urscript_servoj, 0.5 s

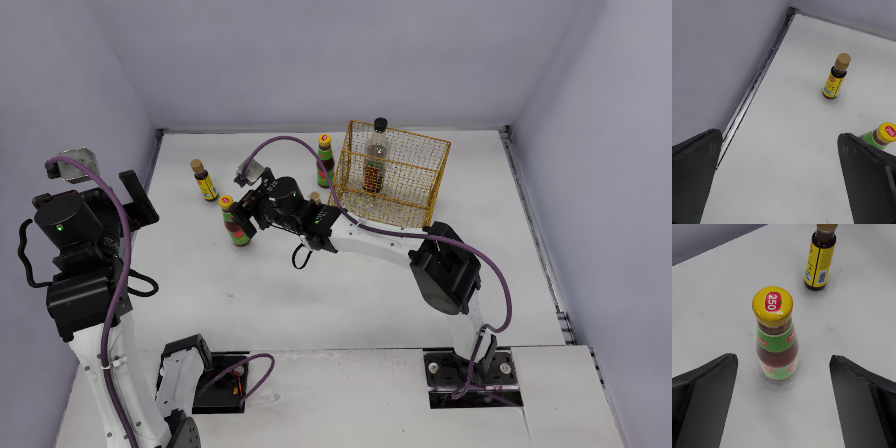R joints 56 117 91 9 0 0, 331 205 197, 52 81 -29, 84 -54 0, 68. L joints 18 44 75 -47 -2 0, 222 392 377, 90 35 -27, 36 -93 0, 84. Camera -168 2 950, 51 -1 -86, -1 -100 0
servoj([0.9851, 2.0346, 1.5882, 0.1571, -0.0055, -0.0027]) # right
rq_move(50) # right
servoj([0.3199, 0.7744, 1.3139, -0.8119, -0.0425, 0.0005]) # left
rq_move(2) # left

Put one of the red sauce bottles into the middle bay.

servoj([0.9992, 2.0428, 1.6039, 0.1524, 0.0030, -0.0004]) # right
